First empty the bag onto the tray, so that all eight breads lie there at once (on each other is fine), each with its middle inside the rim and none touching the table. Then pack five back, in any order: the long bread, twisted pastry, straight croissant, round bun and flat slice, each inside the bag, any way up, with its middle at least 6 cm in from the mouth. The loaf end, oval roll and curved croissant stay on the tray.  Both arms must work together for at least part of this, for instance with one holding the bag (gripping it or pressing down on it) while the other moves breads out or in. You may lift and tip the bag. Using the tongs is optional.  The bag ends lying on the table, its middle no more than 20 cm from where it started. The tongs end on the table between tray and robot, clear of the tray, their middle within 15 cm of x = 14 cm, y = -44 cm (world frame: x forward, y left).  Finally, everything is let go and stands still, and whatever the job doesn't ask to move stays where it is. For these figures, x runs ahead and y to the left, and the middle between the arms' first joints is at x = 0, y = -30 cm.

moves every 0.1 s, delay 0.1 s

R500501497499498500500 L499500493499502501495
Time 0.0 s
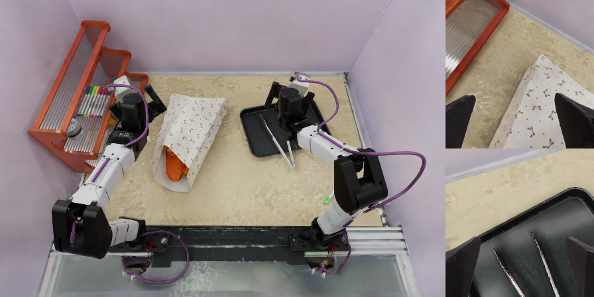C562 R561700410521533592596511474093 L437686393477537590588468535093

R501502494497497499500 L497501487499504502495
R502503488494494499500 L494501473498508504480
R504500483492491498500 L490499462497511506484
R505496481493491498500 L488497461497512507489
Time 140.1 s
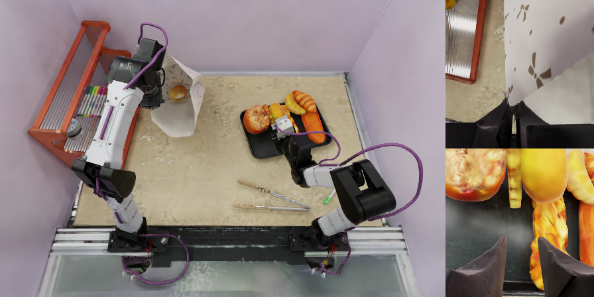C562 R560726387484534593590466528034 L447672382480585549598513517004

hold
hold
hold
hold
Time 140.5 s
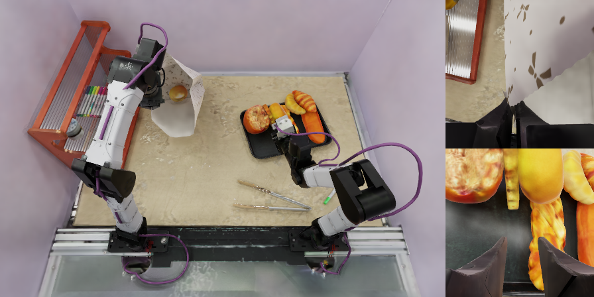C562 R560725387485533593590466527034 L447672382480585549598513517004

R499505504
R498508508501499500500
R495515517
R493517525504499501500
R492509531506498502500
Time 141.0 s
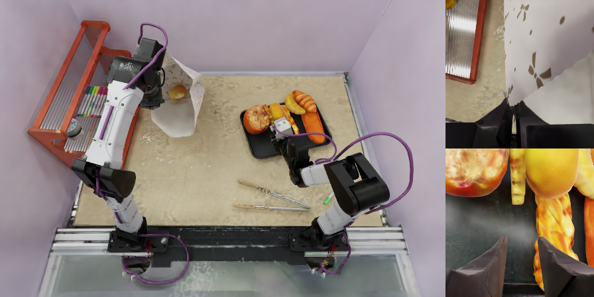C562 R560734388485537592590466528034 L447672382480585549598513517004

R490498536508498503500
R490485537510498503500
R491481536509499503500
R494485530507499502500
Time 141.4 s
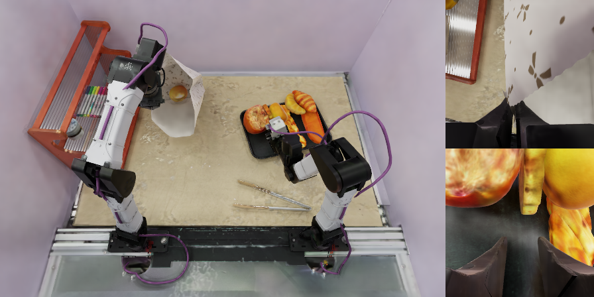C562 R557737395484534593590466528034 L447672382480585549598513517004

R495490526504499501500
R497492521503499501500
R499492517
R500493513502499500467
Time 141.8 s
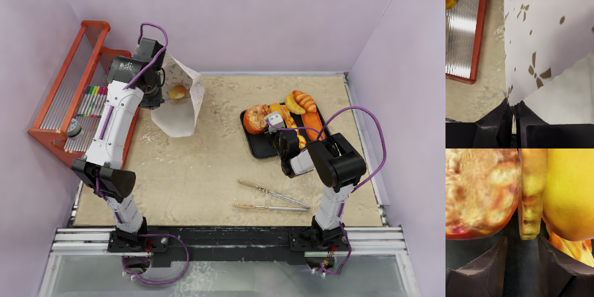C562 R555736400484531594590466527034 L447672382480585549598513517004

R502494510502499500467
R502494510501499500478
R502493510502499500493
R502493510502499500493
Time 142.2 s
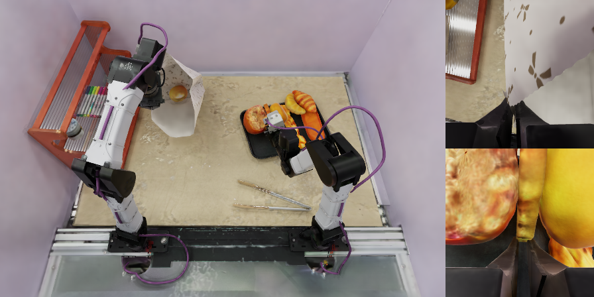C562 R555735401484531594590466527008 L447672382480585549598513517004

R501494508501499500493
R501497502
R501499497
R503500490
